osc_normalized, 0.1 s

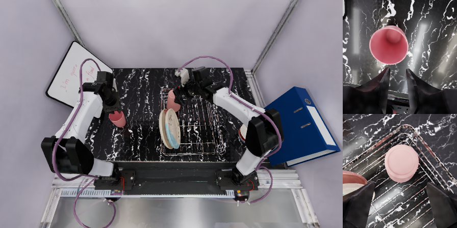R 394 -25 181, 46 67 -59, 83 -56 0, 86. L 302 305 172, 39 10 -92, 20 -98 -3, 27. Camera -120 11 854, 51 1 -86, 0 -100 -1

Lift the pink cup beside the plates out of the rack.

[0.029, 0.046, -0.044, -0.001, 0.004, 0.002, -0.99, 0.000, 0.000, 0.000, 0.000, 0.000, 0.000, 0.38]
